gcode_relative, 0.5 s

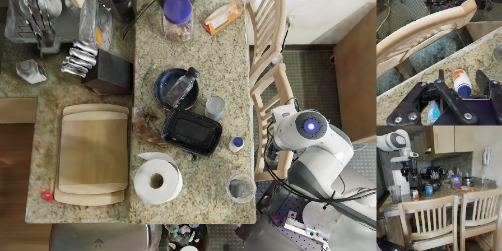R 382 -46 212, 1 -4 -100, -9 100 -4, 54. Camera 502 263 1253, 14 -17 -98, -79 -61 -1

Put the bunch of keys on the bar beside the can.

G91 G1 X51.5 Y38.2 Z-25.8 A4.8 B3.7 C-19.3 S46.3
